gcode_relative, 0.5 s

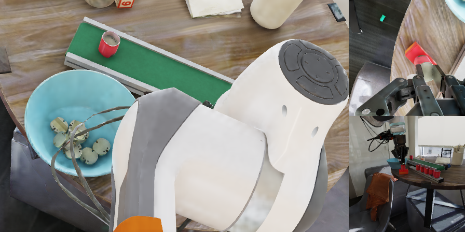R 495 -255 82, 4 0 -100, 100 -7 4, 23. Camera 298 0 711, 40 -34 -85, -14 -94 31

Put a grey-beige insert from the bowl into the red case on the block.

G91 G1 X-0.4 Y-1.5 Z-3.0 A0.0 B0.0 C0.0 S0.4
